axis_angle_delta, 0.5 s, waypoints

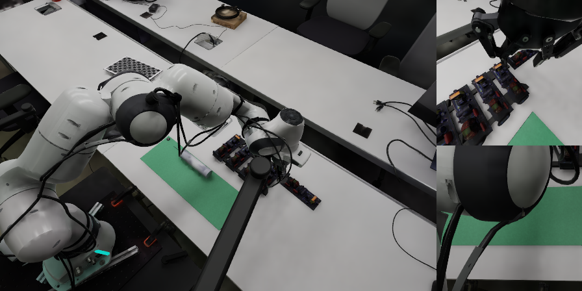R 647 -291 108, 4 -6 -100, -67 -75 2, 70. Camera 145 -435 977, 41 39 -82, 69 -73 0

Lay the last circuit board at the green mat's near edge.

position: 4.8 -4.4 -0.7; rotation: -0.14 -0.07 -0.99 40.4; gripper: 7.0
